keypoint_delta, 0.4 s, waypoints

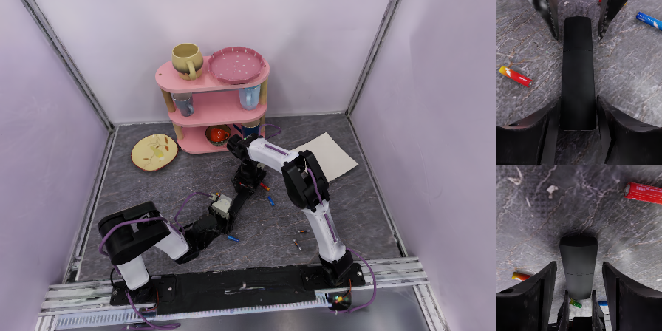R -24 898 505, -1 100 0, 86 1 -52, 51. L -76 899 415, 47 32 82, 86 0 -50, 38. Camera 925, -1 82 57, 100 1 0

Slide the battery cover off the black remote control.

R500504501496500499504500495 L500501499466505517530506479
